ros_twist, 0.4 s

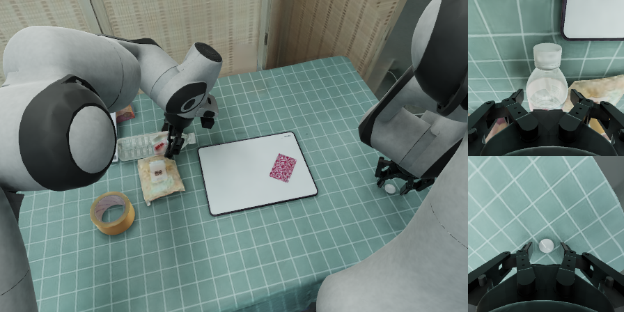R 289 -535 25, 0 0 -100, -63 -77 0, 50. L 589 26 33, 3 42 -91, -100 6 0, 85. Camera -8 4 803, 54 -16 -83, -28 -96 1

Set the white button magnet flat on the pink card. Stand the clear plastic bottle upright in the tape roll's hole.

right_twist: {linear: {x: 0.001, y: -0.001, z: -0.001}, angular: {x: 0.00, y: 0.00, z: 0.00}}
right_gripper: {position: 0.050}
left_twist: {linear: {x: 0.000, y: 0.001, z: -0.001}, angular: {x: 0.00, y: 0.00, z: 0.00}}
left_gripper: {position: 0.085}
